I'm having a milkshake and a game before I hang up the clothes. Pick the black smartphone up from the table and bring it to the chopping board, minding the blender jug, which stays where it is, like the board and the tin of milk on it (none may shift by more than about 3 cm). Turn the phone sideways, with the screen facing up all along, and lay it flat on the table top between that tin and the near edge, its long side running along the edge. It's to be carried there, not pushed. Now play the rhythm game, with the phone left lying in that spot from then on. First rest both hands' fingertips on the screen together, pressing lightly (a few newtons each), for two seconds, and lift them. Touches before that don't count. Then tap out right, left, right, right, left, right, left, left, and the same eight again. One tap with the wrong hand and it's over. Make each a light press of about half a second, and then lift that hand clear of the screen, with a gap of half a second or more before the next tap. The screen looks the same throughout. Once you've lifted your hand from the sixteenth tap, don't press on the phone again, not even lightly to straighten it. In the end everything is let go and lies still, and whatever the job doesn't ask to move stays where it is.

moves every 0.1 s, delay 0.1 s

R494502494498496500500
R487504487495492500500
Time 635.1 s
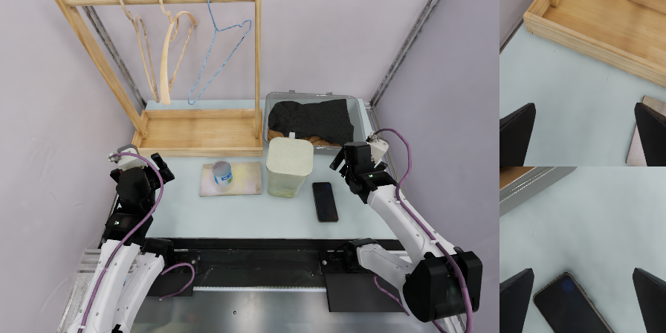C559 R590681353540564566582507443088 L416660347466530589591485540088

R477508477491486500500
R471511470487481500500
R471517467485478500500
R473521466483476500500
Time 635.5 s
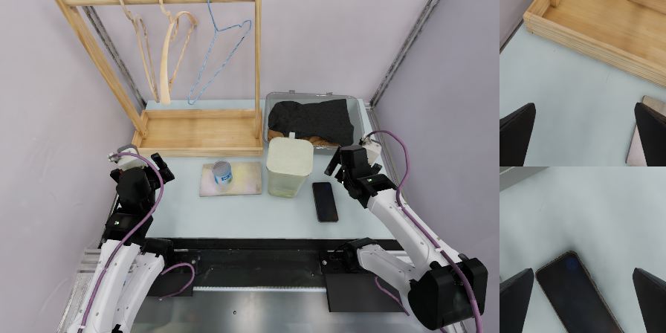C559 R583682349531568566589505454088 L416660347466530589591485540088

R477526468482476499500
R478527471482475499500
R480529476482474500500
R483529480484475500500
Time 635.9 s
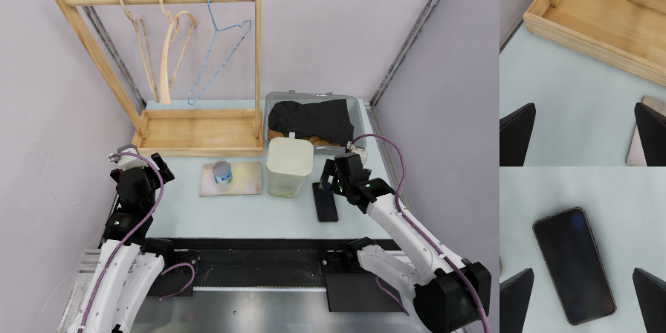C559 R576688341516578560597500474088 L416660347466530589591485540088

R488524485487480500500
R491521489490482500500
R493517493492485500500
R495516495493487501500
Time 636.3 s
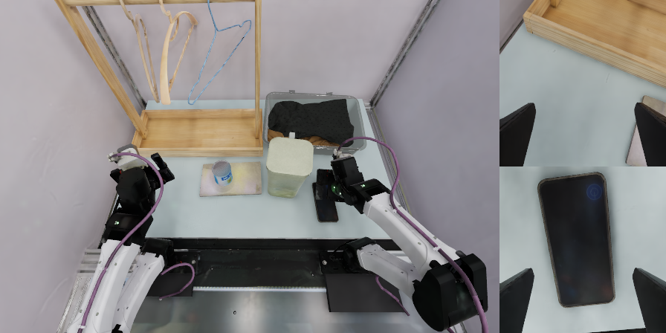C559 R572696337505586551600497494088 L416660347466530589591485540088

R497510499496491501500
R498508501498494501500
R498507503500496501500
R499509503
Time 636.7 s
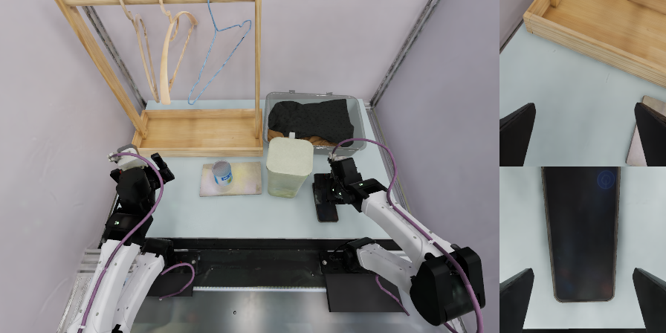C559 R571699336501589546600498502088 L416660347466530589591485540088

R500510503
R500510503
R500506504
R500503505
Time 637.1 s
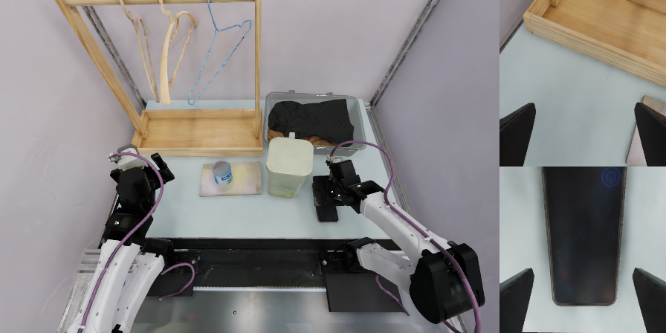C559 R570702335500589545600498504088 L416660347466530589591485540088

R500500505
R500500504
R500500504
R500500503
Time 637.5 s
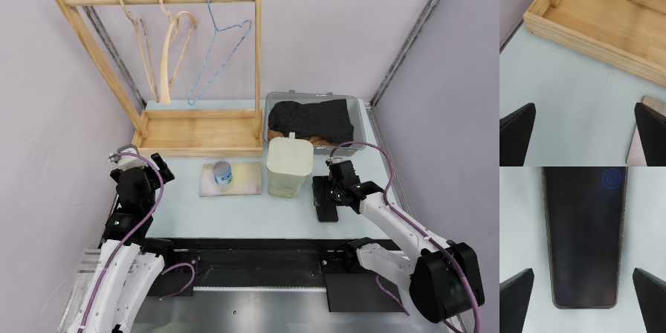C559 R570703335500589546600498504088 L416660347466530589591485540088

R500500503
hold
hold
hold
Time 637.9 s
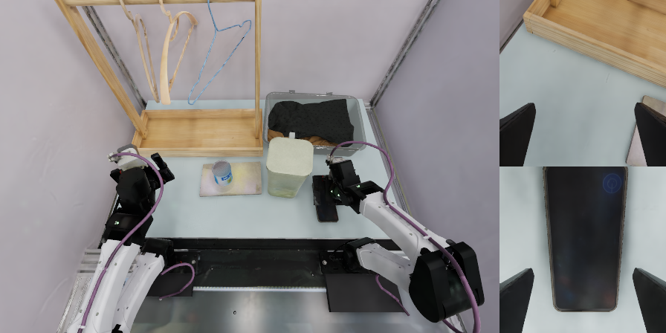C559 R570702336499588547600498504088 L416660347466530589591485540088

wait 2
R501504499
R501507499
R501507500
R501507501
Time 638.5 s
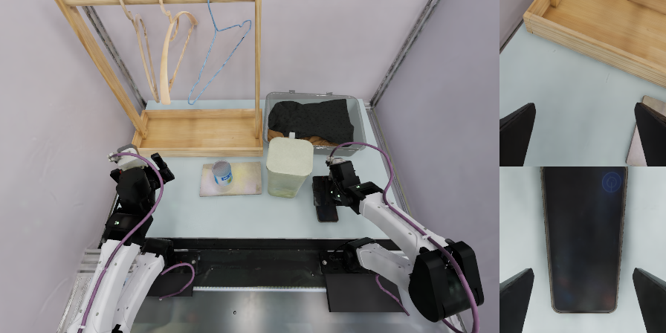C559 R570704336500589546600498504088 L416660347466530589591485540088

R500506503
R500506502
R499507502
R499507503
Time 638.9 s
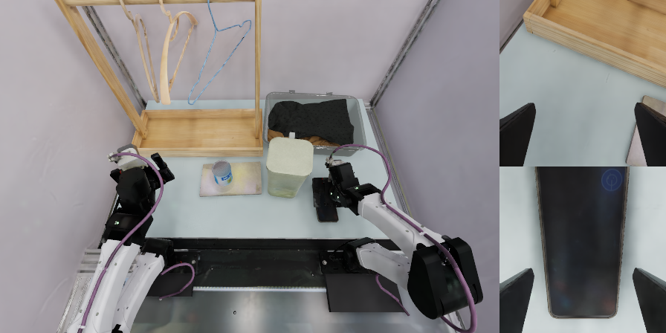C559 R571706336500589546600498504088 L416660347466530589591485540088

R499506503
R499506503
R499506503
R499506502
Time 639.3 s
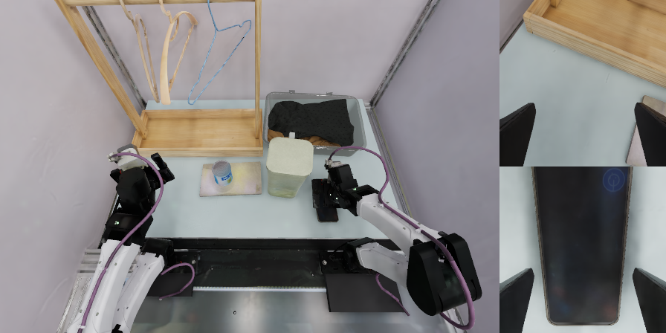C559 R571709336500589546600498504088 L416660347466530589591485540088

R499507502
R499507502
R499505503
R499505502
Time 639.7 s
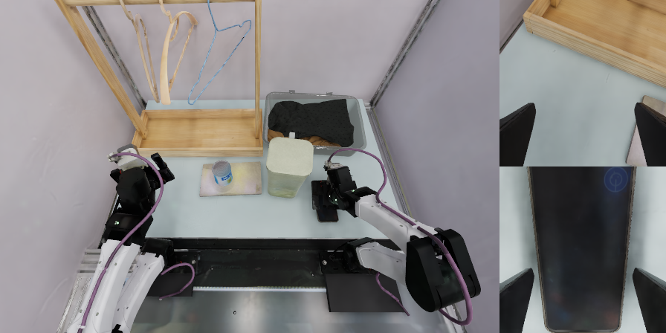C559 R571712336500589545600498504088 L416660347466530589591485540088

R499505503
R499506502
R499506502
R499507501
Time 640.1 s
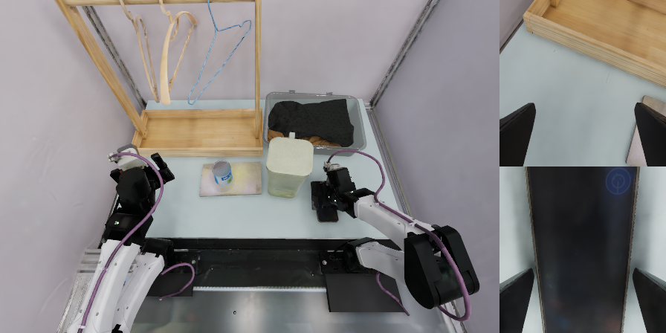C559 R571713336499589546600498504088 L416660347466530589591485540088

R500500500
R500500500500500500500
R500499498
R500499498
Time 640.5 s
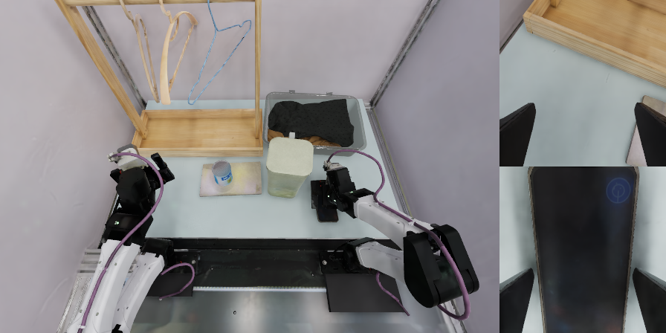C559 R570713337499588548600499504088 L416660347466530589591485540088

R500499498499500500473
R500499498499500500473
R500500498499500500481
R500500498499500500486
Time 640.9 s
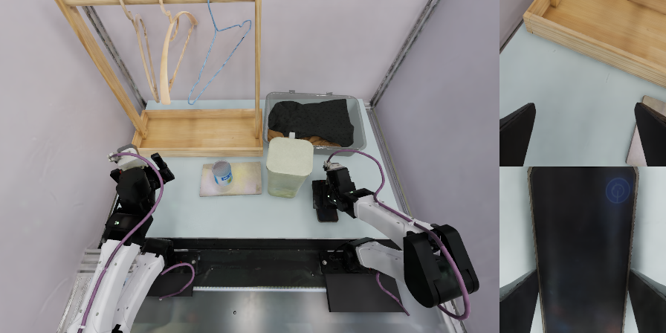C559 R571713337499588548600498504076 L416660347466530589591485540088

R500500498499500500486
R500499498499500500486
R501489497498499500490
R501479496497498500490
R505464491497489500490
R507450492500481500490
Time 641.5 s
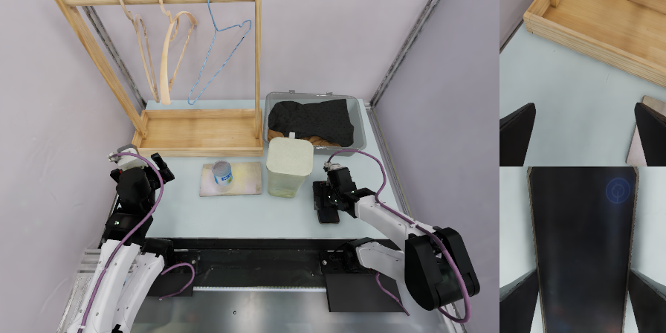C559 R571712335499590545600498505076 L416660347466530589591485540088

R509446492503471501490
R509450488503464500490
R507461484501458500490
R504468482500455500490
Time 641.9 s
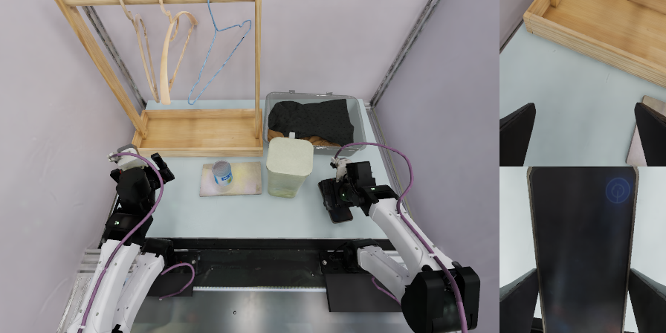C559 R576698332490589544597499525076 L416660347466530589591485540088

R500471485501453501490
R497471488503452501490
R494472491504451502490
R492474492504451503490
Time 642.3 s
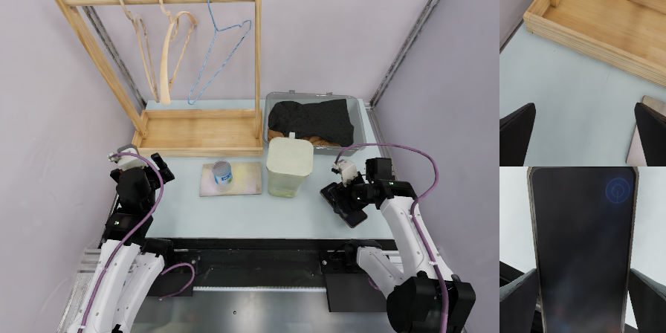C559 R578692327475590535581499558076 L416660347466530589591485540088

R490476491503452503490
R487477491503453504490
R481476488503453504490
R476474486503454505490
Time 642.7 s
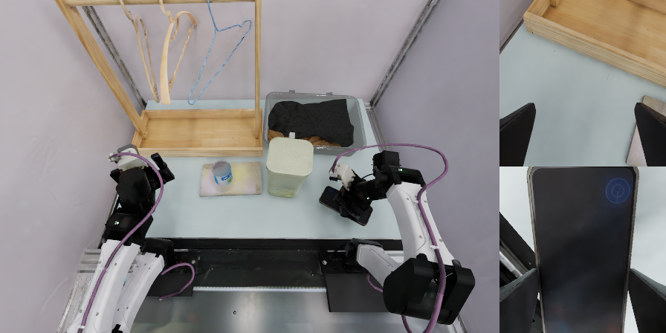C559 R576687325463591520550502587076 L416660347466530589591485540088

R460470478503457505490
R445467471502460506490
R431468465501470506490
R427468463500482506490
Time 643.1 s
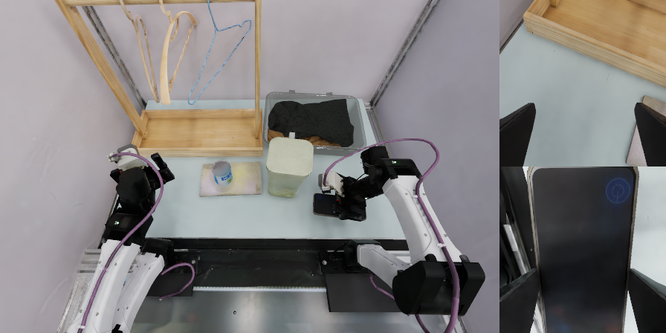C559 R565681320457590504508499600076 L416660347466530589591485540088

R423474467499497505490
R422479475498507504490
R419488491499516503490
R415492504501522504490
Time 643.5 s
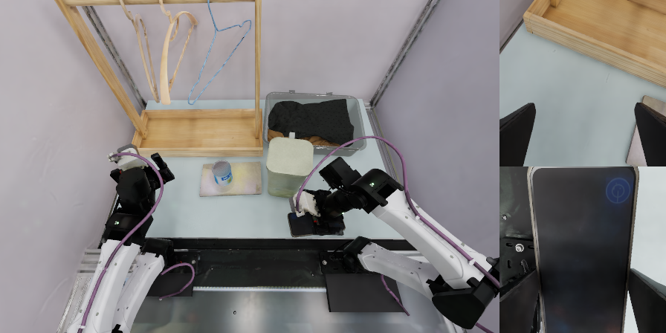C559 R542676305457590493486501599076 L416660347466530589591485540088

R411500517502524505490
R407504523504523506490
R405507528506520509490
R404506530507517511490
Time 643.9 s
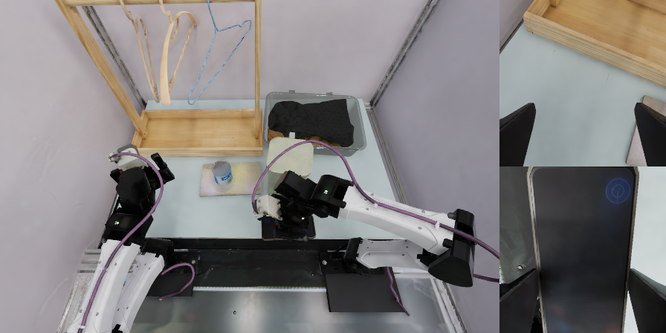C559 R521683305463593495499505600076 L416660347466530589591485540088

R404509532507513512490
R404512532506509512490
R406516533506504512490
R408518532506500512490
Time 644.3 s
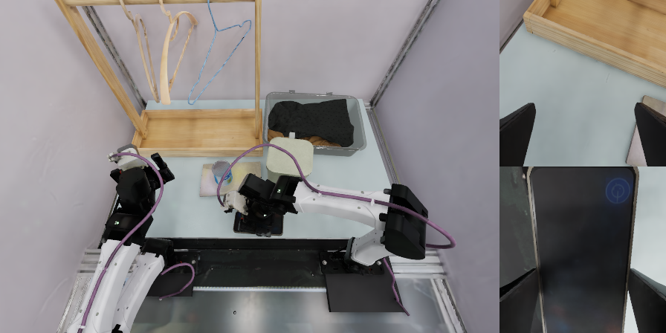C559 R499692312464593500509504599076 L416660347466530589591485540088

R416518529505496512490
R424517526505493512490
R438516520505491511490
R449514516505490511490
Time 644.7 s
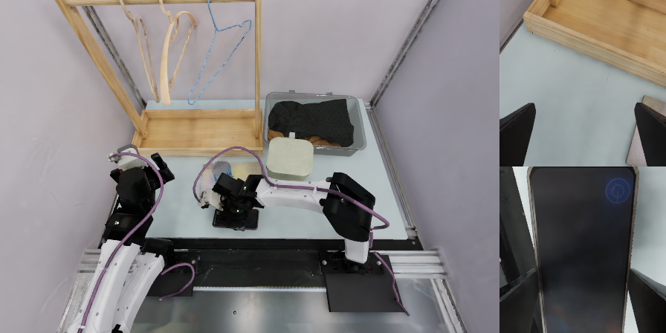C559 R480705320462593500508503600076 L416660347466530589591485540088

R460510510504492510490
R466505507503493510490
R471501504503495510490
R477502502502496508490
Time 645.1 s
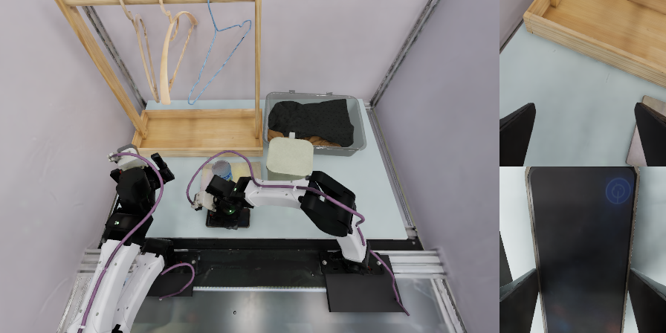C559 R473712322460592500502501600076 L416660347466530589591485540088

R481504500502497507490
R484506499501498506490
R487506498501498505490
R489508498500498504490
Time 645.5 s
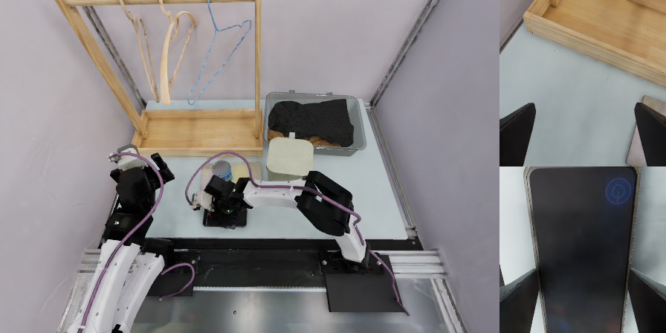C559 R470713323457590501501500600076 L416660347466530589591485540088

R490508497500498504490
R491508496500498503490
R492507496500498503490
R493507495500498502490
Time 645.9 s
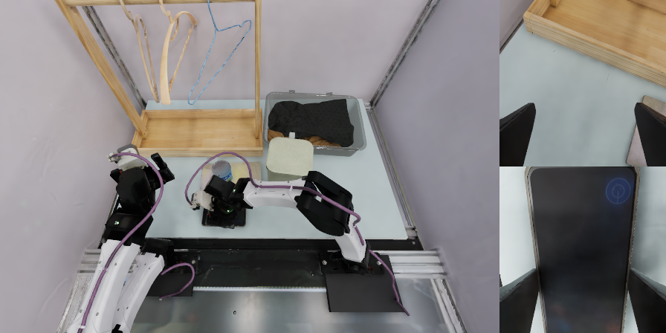C559 R470713324456590501501499600076 L416660347466530589591485540088

R493507495
R493507496
R494507497
R495507497
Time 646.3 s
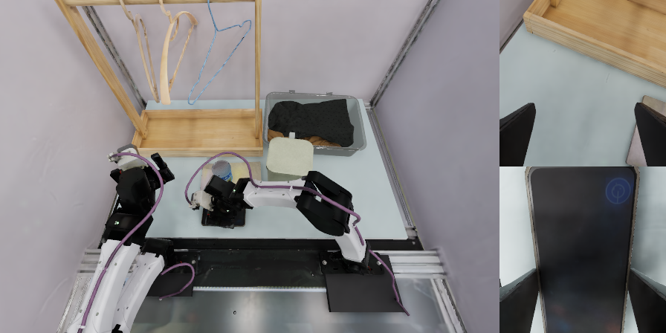C559 R469713324455589502501499600076 L416660347466530589591485540088

R497507496
R499507496
R501507496
R502507496
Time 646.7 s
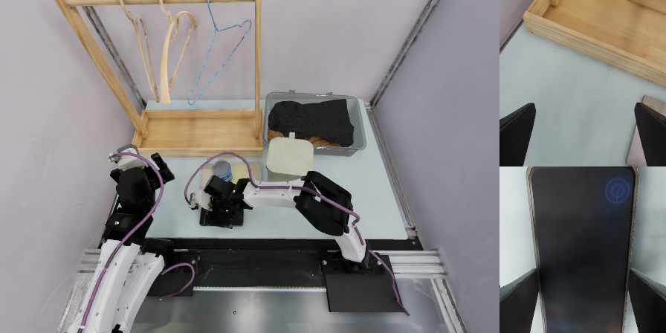C559 R467713324452588502500498600076 L416660347466530589591485540088

R503507496
R504507496
R504507496499499497490
R504507496499499497514
R504507496499499497513
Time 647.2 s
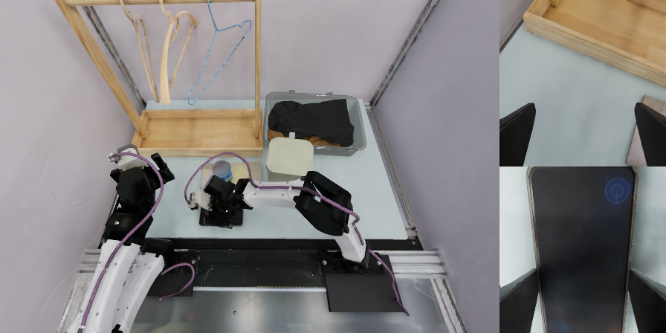C559 R467713324452588502500498600076 L416660347466530589591485540088

R504507496499499497511
R508507497498500496500
R509507498499501496500
R508507498499500496500
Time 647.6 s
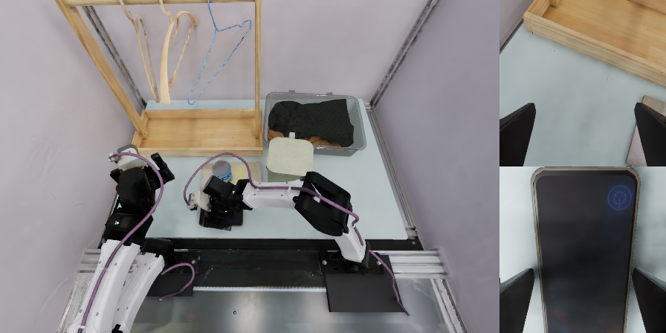C559 R466713324451587501499498600087 L416660347466530589591485540088

R509507498499500496500
R509499498498500496500
R509491498498501496500
R509482498499501496500
R509473498499501496500
R509465499498506498500 L507508496498504500500
R508457500497512502500 L513516493497508500500
R505455502498518506494 L522526487494514500490
R504454504498522509494 L529536483492518501490
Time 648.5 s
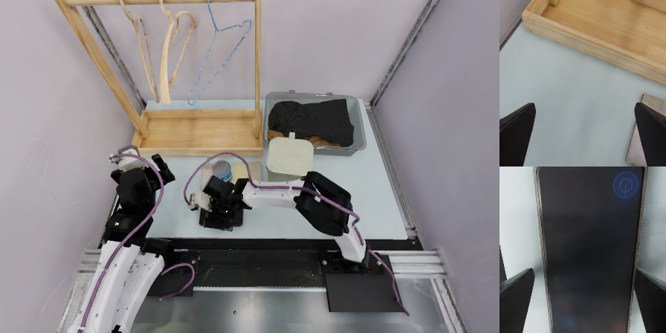C559 R468712322454589500502501600086 L417661346468531590591485538087

R503457506500520510495 L527534485491517501492
R501462508500522511481 L529536485490519502484
R499465510501523512481 L529537485490520502485
R498467511502521512486 L525532486492517501489
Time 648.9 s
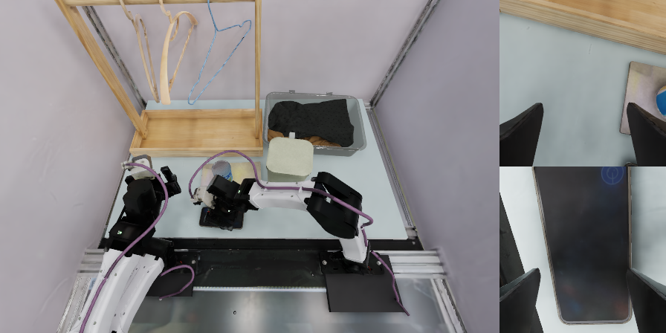C559 R471708321451587503518506598070 L425670342483537591596487524069

R497466512502523513480 L528533485491519501484
R496464513503524515481 L530534485490521501485
R495465513503521513486 L525528488492518502489
R495466513503522514480 L527531487491520502485
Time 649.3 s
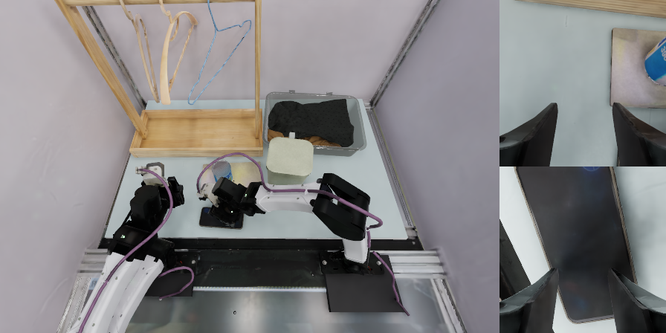C559 R473709321448585510534510594044 L433679338498544590599488508049

R494467514503524515481 L529530487492521501485
R497472514503528516470 L534534486491525501474
R497472514503530517482 L537535485490527501484
R494472516503531518480 L537532487490528501477
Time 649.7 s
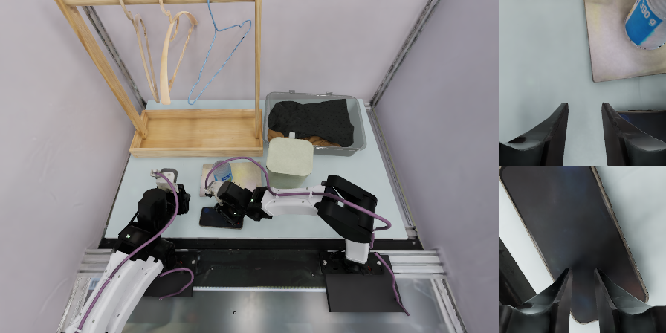C559 R475709322446582519550513586014 L441688335513552585599489491025

R494473515503531518492 L537530490490528500487
R493473515503524515500 L528520494494521500492
R494475514503522513500 L527515496496520499494
R496477514503519512500 L526509498499519498495
